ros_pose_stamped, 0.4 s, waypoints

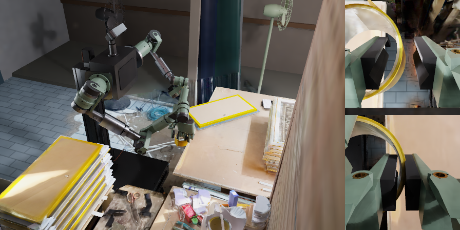R 466 -124 134, -1 33 -94, 100 0 -1, 6. L 391 -123 133, 0 -57 -82, -100 0 0, 25. Camera 863 -1476 1272, -28 78 -56, 94 34 0
right_pose: {position: {x: 0.4659, y: -0.1243, z: 0.1341}, orientation: {x: -0.699, y: -0.695, z: -0.115, w: 0.123}}
right_gripper: {position: 0.0062}
left_pose: {position: {x: 0.3909, y: -0.1225, z: 0.1333}, orientation: {x: 0.674, y: -0.674, z: 0.214, w: 0.212}}
left_gripper: {position: 0.0251}

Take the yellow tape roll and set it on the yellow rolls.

right_pose: {position: {x: 0.4649, y: -0.1232, z: 0.1342}, orientation: {x: -0.698, y: -0.696, z: -0.115, w: 0.124}}
right_gripper: {position: 0.0000}
left_pose: {position: {x: 0.3892, y: -0.0638, z: 0.1650}, orientation: {x: 0.675, y: -0.674, z: 0.213, w: 0.212}}
left_gripper: {position: 0.0265}
